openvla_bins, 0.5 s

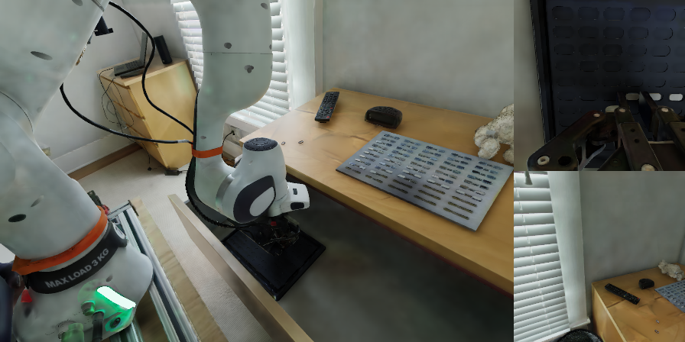R 65 211 716, 17 78 61, -68 -35 64, 18. Camera 407, -16 -78 -60

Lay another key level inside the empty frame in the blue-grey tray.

128 128 128 128 128 128 52
